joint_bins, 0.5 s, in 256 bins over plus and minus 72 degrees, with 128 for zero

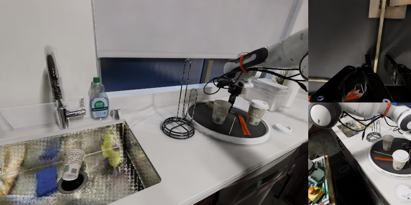R joints -10 56 -13 -61 13 117 117, 738 -231 36, -1 1 -100, 64 -77 -1, 25. Camera 112 534 421, 85 -34 -40, -34 -94 7

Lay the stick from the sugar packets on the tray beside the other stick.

128 129 128 130 128 127 128 0
